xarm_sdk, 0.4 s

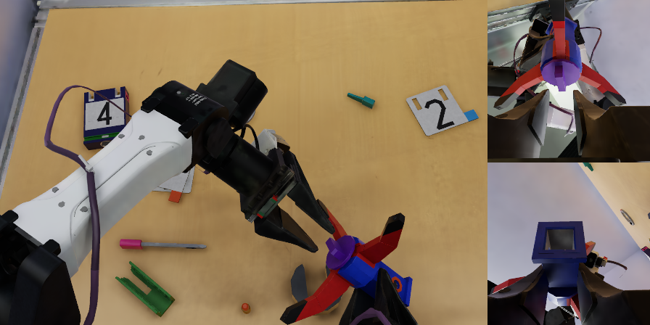R 173 -88 140, 94 -21 -27, -7 66 -75, 31. L 223 -11 195, -35 -74 -57, 57 -65 50, 29. Camera 2 -2 854, 43 12 -90, 6 -99 -10
right.set_servo_cartesian([172.5, -88.2, 140.4, -110.2, 37.1, -115.1])
right.set_gripper_position(310)
left.set_servo_cartesian([222.6, -10.9, 195.4, 138.6, 40.9, 11.3])
left.set_gripper_position(293)

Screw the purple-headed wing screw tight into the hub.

right.set_servo_cartesian([172.5, -88.3, 140.6, -110.1, 37.0, -115.0])
right.set_gripper_position(164)
left.set_servo_cartesian([215.7, -25.1, 188.9, 138.2, 40.3, 11.0])
left.set_gripper_position(303)
